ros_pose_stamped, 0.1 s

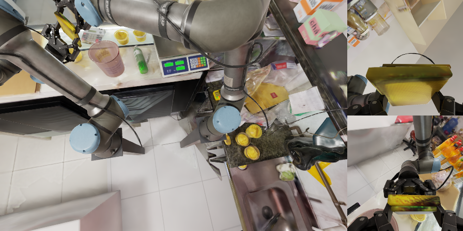R 455 322 339, -18 71 -68, 61 62 50, 70. L 462 339 307, 34 -77 55, 61 62 49, 73. Camera -116 4 751, 29 -12 -95, -15 -99 8
right_pose: {position: {x: 0.4554, y: 0.3217, z: 0.3388}, orientation: {x: -0.265, y: -0.876, z: -0.346, w: 0.206}}
right_gripper: {position: 0.0697}
left_pose: {position: {x: 0.4621, y: 0.3387, z: 0.3068}, orientation: {x: 0.370, y: 0.298, z: -0.231, w: 0.849}}
left_gripper: {position: 0.0733}

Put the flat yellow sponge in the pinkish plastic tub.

right_pose: {position: {x: 0.4554, y: 0.3217, z: 0.3388}, orientation: {x: -0.265, y: -0.876, z: -0.345, w: 0.205}}
right_gripper: {position: 0.0295}
left_pose: {position: {x: 0.4621, y: 0.3387, z: 0.3068}, orientation: {x: 0.370, y: 0.298, z: -0.232, w: 0.849}}
left_gripper: {position: 0.0326}
